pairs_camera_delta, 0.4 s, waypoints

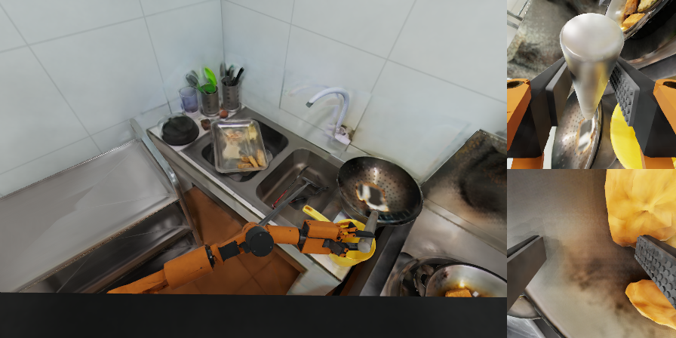R 713 505 638, 29 79 55, -50 -36 79, 73. L 311 198 666, 96 13 23, -21 91 35, 31. Base. Camera 858, 4 -62 -79

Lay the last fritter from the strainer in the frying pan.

R: position x=-34 y=-43 z=-20 rotation rx=+3.6 ry=-1.8 rz=+5.0 | L: position x=+2 y=+0 z=-2 rotation rx=+0.1 ry=+0.2 rz=+0.1 grip=-5 | base forward=+0 left=+0 turn_left=+0.6
